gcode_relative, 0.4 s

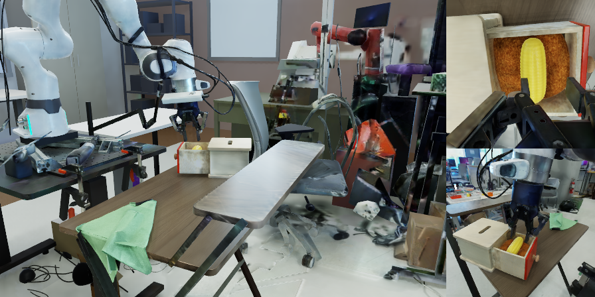R 515 239 125, 10 5 -99, -89 -44 -11, 45. Camera 1297 -723 418, -54 80 -26, 83 56 0

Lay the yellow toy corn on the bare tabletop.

G91 G1 X1.7 Y1.5 Z-27.2 A-0.4 B0.1 C1.1 S45.3
